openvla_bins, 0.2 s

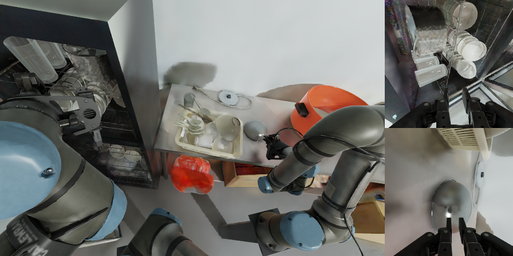R 450 64 935, -19 -38 91, 0 -92 -38, 16. L -340 -61 356, -57 -32 76, 1 92 40, 26. Camera 838, 10 -56 -82

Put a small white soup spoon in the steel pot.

129 124 120 123 128 127 46 128 128 128 128 128 128 75
